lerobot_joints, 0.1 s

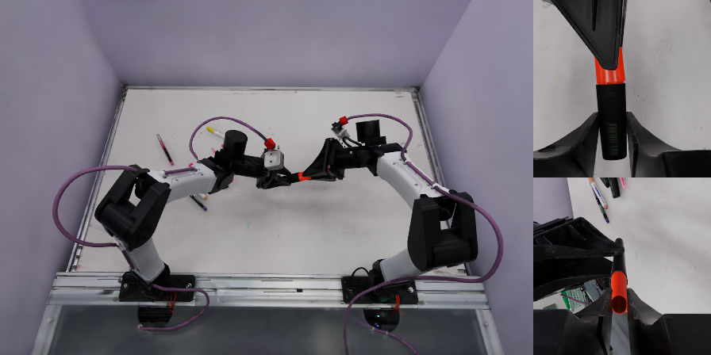R joints 9 87 56 -25 -51 32, 287 -110 161, 21 82 -53, 1 -54 -84, 15. L joints -35 100 54 21 52 27, 285 -52 138, -1 -96 -27, -99 4 -10, 26. Camera -157 2 954, 48 1 -88, 1 -100 0
{"right_j1.pos": 9.4, "right_j2.pos": 86.8, "right_j3.pos": 56.0, "right_j4.pos": -25.1, "right_j5.pos": -51.3, "right_j6.pos": 31.8, "right_grip.pos": 17, "left_j1.pos": -35.2, "left_j2.pos": 100.4, "left_j3.pos": 53.8, "left_j4.pos": 21.2, "left_j5.pos": 52.3, "left_j6.pos": 26.6, "left_grip.pos": 30}

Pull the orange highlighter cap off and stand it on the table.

{"right_j1.pos": 1.1, "right_j2.pos": 85.3, "right_j3.pos": 62.6, "right_j4.pos": -41.3, "right_j5.pos": -52.3, "right_j6.pos": 21.4, "right_grip.pos": 0, "left_j1.pos": -32.2, "left_j2.pos": 100.8, "left_j3.pos": 54.1, "left_j4.pos": 4.6, "left_j5.pos": 49.4, "left_j6.pos": 35.7, "left_grip.pos": 0}
